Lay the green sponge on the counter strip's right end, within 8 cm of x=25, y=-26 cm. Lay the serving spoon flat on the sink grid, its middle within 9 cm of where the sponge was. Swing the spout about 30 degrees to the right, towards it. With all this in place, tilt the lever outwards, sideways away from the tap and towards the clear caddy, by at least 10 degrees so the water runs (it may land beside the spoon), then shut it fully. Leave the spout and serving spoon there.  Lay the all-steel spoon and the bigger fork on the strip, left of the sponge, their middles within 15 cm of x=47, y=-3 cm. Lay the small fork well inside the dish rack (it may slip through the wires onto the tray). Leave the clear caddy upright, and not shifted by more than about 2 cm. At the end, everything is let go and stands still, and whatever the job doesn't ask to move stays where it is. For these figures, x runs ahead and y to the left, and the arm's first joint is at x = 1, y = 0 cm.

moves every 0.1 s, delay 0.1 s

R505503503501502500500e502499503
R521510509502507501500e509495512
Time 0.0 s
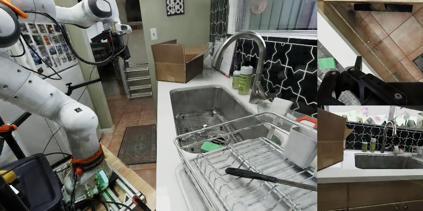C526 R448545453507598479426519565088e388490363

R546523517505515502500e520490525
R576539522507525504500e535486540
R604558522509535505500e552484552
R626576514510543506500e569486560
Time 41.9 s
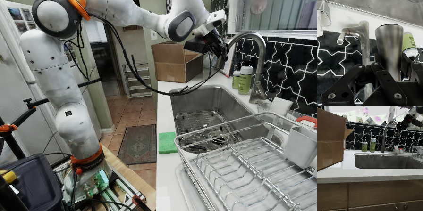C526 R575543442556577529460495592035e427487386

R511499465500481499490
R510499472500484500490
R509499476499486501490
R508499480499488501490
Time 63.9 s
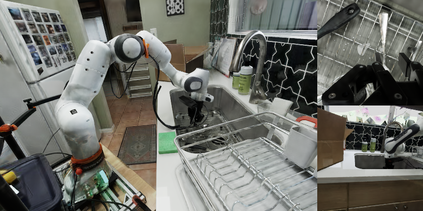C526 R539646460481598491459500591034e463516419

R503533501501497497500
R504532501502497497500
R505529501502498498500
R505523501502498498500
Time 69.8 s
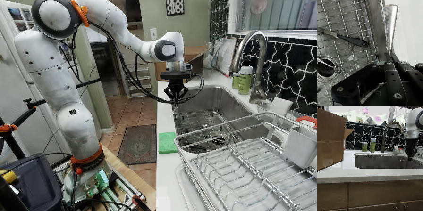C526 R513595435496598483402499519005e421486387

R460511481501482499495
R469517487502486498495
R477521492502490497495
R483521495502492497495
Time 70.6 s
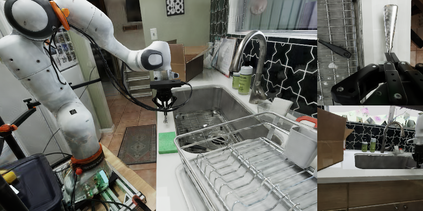C526 R499602427497598480400498503005e411485379

R499511503503496497495
R499511503503496498495
R500512503503496498495
R501510504502496498495
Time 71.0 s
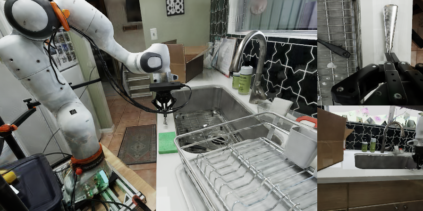C526 R498604427498598481400498502005e411485379

R502508504502496498495
R502506504502496498495
R502505504502497498495
R502505504502497498495
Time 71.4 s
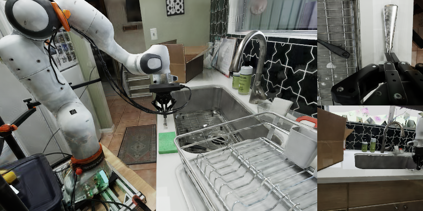C526 R498606427498598481400498502005e412485380

R502505504502497498495
R501504503502497499495
R500503501
hold
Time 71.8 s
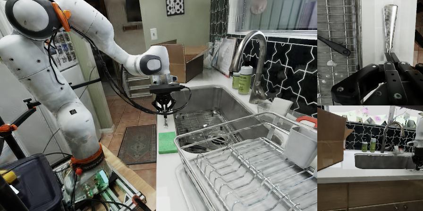C526 R498607428500598482400500500005e412485380

hold
hold
hold
hold
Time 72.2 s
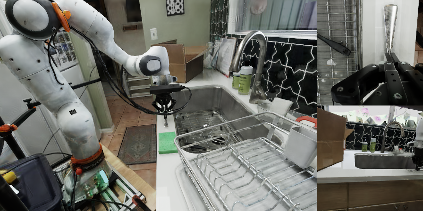C526 R498607428500598482400500499005e412485380

hold
hold
hold
R499498501500500500521
R499497502500500500521
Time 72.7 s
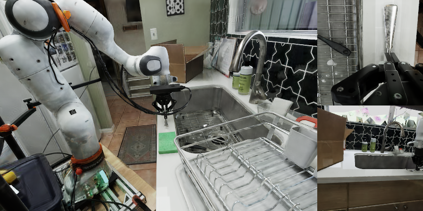C526 R498607428500598482400500499005e411485380

R501481503500500500520
R503465504500501500512
R513458511501508499500
R522457518502516498500
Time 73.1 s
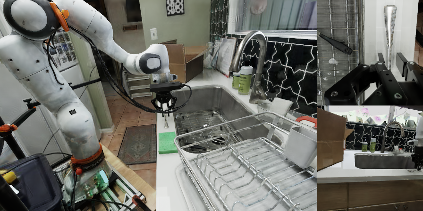C526 R499603429501599483400501499026e411485379

R530470525502522498500
R534485529501525498500
R527497523500520500500
R529508524499521501507
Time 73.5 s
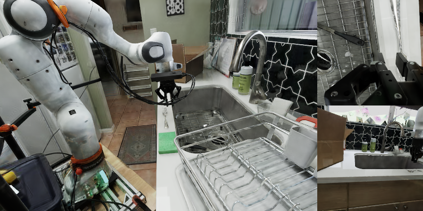C526 R507593435504599487402506516026e412485380

R532514526500523501507
R527512522500519501505
R531516525500520500506
R534519528501522499506
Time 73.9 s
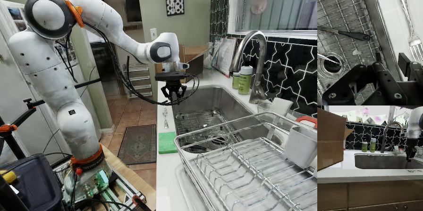C526 R514595441502599488406506534033e420485386

R528516524501518500500
R531519525501520500505
R533522527501522499505
R528518523501519499500
